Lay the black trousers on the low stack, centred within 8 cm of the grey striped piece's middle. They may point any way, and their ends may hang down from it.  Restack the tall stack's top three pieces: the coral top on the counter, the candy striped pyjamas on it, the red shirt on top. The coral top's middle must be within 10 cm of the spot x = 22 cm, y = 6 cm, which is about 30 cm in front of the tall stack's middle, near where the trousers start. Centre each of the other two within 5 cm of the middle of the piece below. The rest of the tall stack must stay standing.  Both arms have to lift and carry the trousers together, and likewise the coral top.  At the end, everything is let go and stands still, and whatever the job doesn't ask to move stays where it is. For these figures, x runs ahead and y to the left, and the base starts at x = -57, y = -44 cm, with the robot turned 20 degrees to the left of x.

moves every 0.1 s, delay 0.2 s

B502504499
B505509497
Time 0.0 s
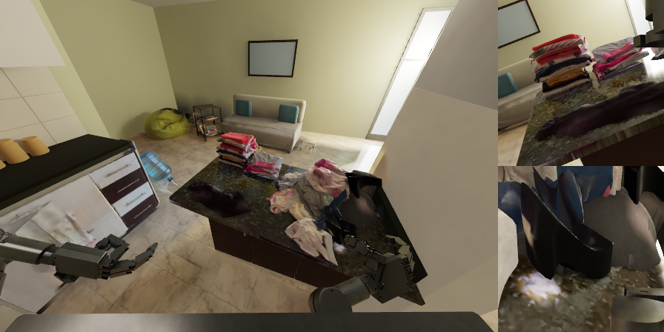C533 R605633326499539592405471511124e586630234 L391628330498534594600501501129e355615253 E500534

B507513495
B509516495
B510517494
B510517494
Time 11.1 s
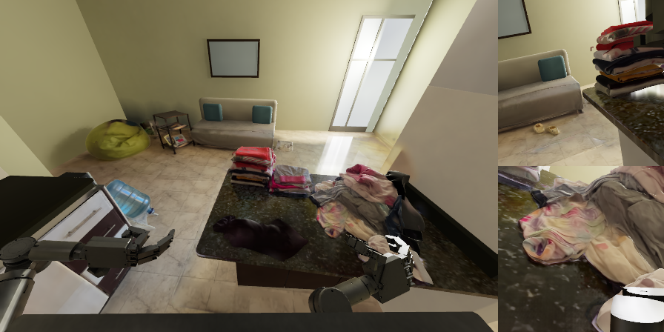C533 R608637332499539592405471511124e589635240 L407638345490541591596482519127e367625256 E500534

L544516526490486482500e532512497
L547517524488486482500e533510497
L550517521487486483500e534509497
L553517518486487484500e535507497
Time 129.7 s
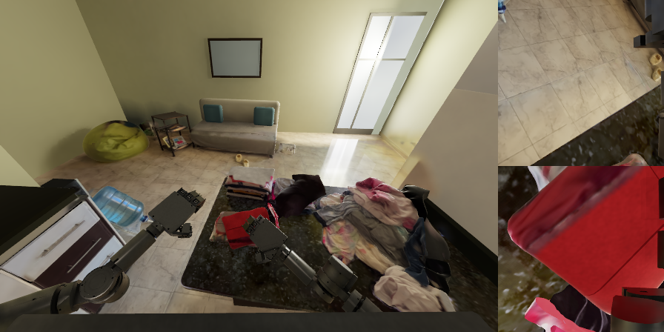C534 R508660348498588547527546415042e589636243 L441629350489595528511473596044e351607268 E500534

R500503499
R500503499
R500502500
R500502500
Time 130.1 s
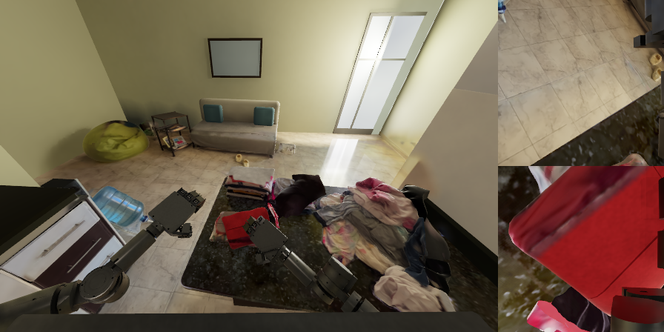C534 R508661348497588547526546415042e588636242 L441629350489595528511473596044e351607268 E500534

R500502500
R500503500
R500503499
R499502499
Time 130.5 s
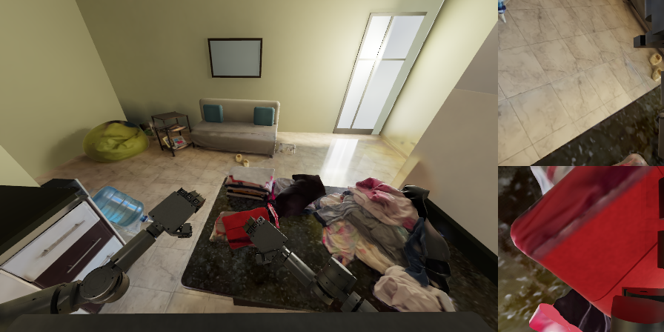C534 R509662348497588547526546415042e587636242 L441629350489595528511473596044e351607268 E500534

R499502500
R500503500
R500502500
R500502499
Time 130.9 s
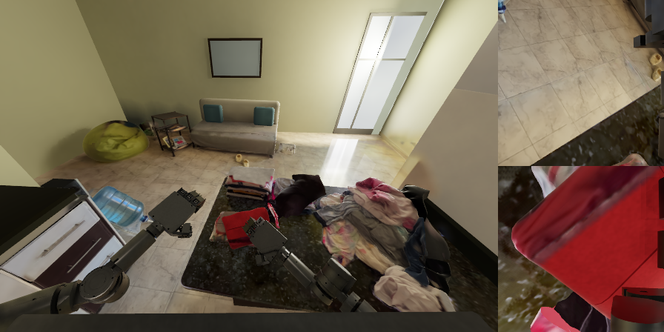C534 R508663348497588547526546415042e587636242 L441629350489595528511473596044e351607268 E500534

R500502499
R500502500
R500502500
R500503500
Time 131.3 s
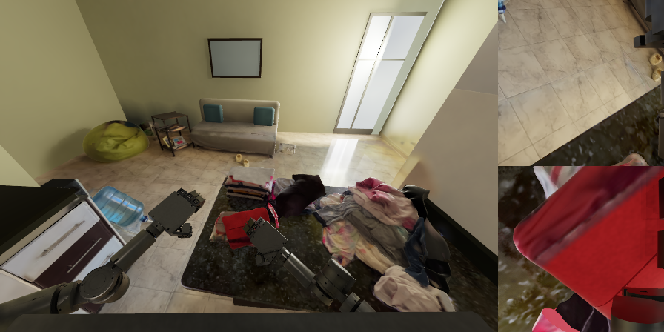C534 R508664348497588547526546415042e586636242 L441629350489595528511473596044e351607268 E500534

R499503500
R500503499
R500502499
R500502499
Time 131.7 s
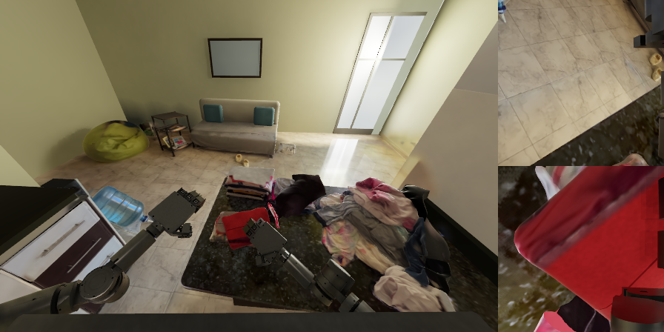C534 R508664348498588548527547416042e585636242 L441629350489595528511473596044e351607268 E500534

R500503500
R500503500
R500502499
R500502500
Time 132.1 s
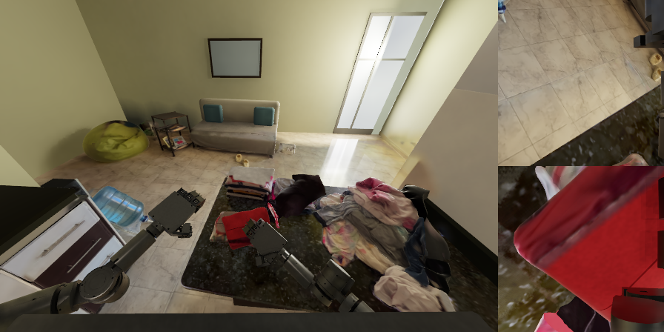C534 R508665348497588548527547416042e585636242 L441629350489595528511473596044e351607268 E500534

R500503500
R499503499
R500500500
R500500500
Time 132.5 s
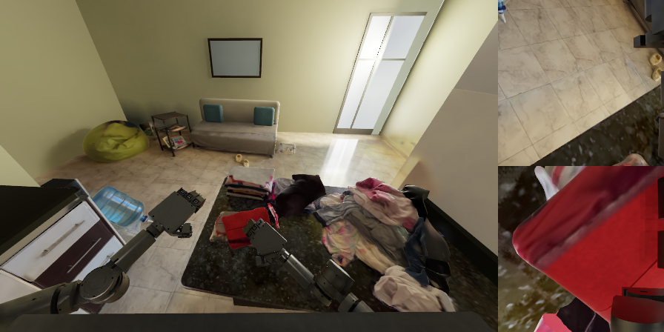C534 R508665348497587548527547416042e585636242 L441629350489595528511473596044e351607268 E500534

hold
hold
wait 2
R499502500500500500492
R499504502500500500492
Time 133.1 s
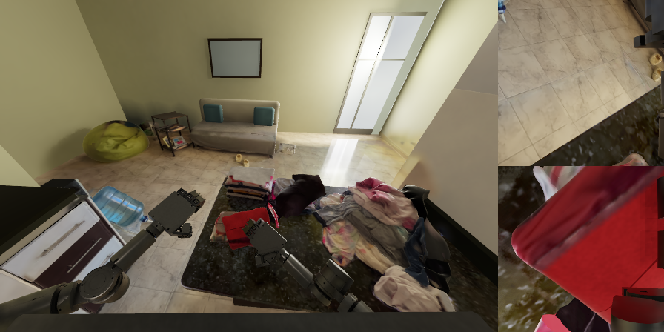C534 R508665348497588548527547416042e584636242 L441629350489595528511473596044e351607268 E500534

R499505503500500500493
R499503503500500500494
R499503503500500500492
R500504503500500500493
